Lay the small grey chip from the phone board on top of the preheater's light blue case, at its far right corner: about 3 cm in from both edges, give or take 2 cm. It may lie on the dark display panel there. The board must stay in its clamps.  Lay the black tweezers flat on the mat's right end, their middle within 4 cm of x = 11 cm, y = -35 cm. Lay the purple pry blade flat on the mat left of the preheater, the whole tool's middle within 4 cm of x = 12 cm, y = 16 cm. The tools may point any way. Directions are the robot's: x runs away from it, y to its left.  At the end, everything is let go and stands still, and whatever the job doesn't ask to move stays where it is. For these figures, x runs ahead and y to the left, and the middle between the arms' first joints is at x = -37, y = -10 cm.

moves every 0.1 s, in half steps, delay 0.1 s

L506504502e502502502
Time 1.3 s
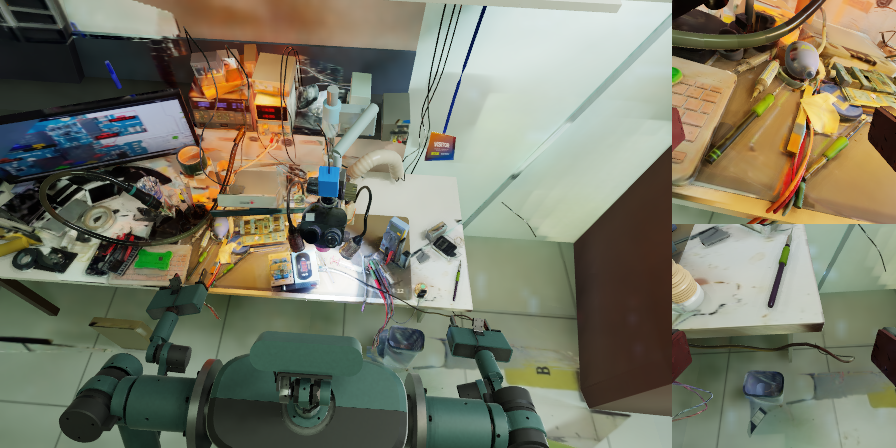C558 R606797354507561579599502490086e605780228 L397794387506535594596472505086e398787249

R494504498 L522514503496500500500e510504507
R494504500 L543524510492500500500e521508519
R496504500 L561528514490500501500e530512526
R496504500 L577522518490500501500e536512534
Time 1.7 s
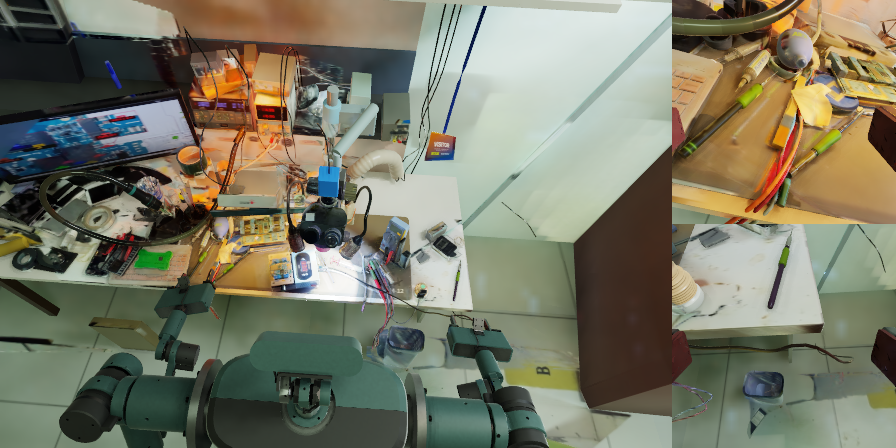C558 R606797354507561579599502490086e605780228 L407799390506540591596473506086e403789253

R496502498 L587510521492500502500e542512538
L589496523494500504500e546510541
L593480523498498504500e546508541
L587466519502496506500e544506539
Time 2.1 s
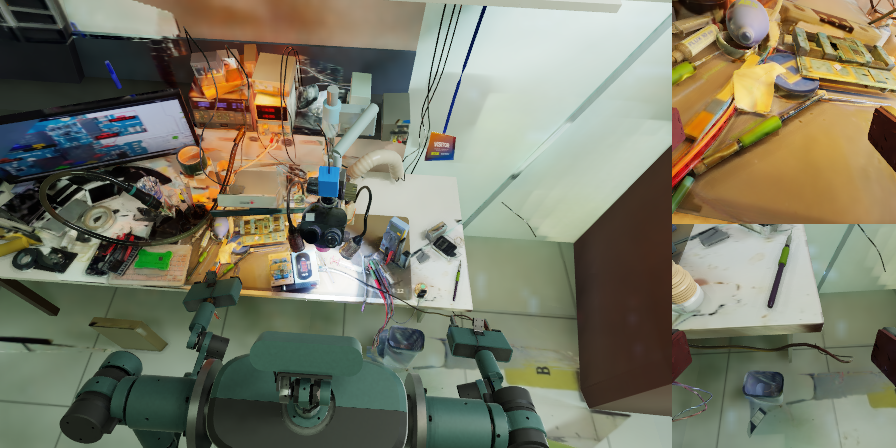C558 R606797354507561579599502490086e605780228 L425798394504544590597475507086e411791260

L577454516506498508500e540502536
L561450512508496506500e536500530
L547456507506496502500e527500524
L526472502e515500515
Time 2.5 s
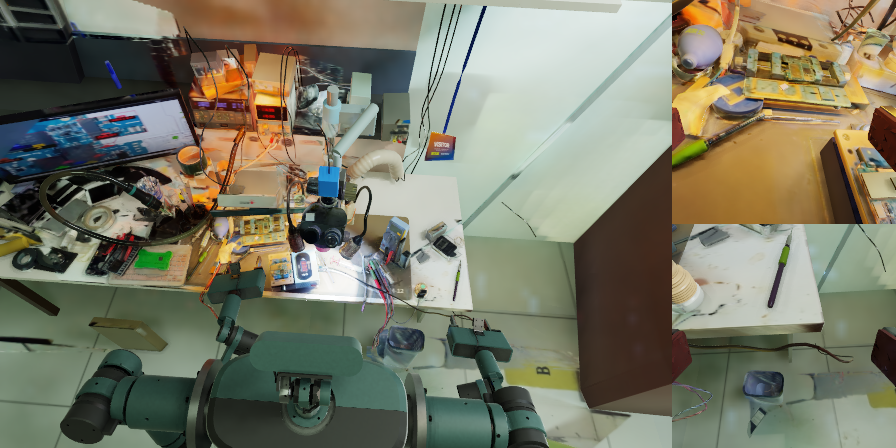C558 R606797354507561579599502490086e605780228 L440788397501539592597479508086e418791267

L508490502e506500504
hold
hold
L498500496
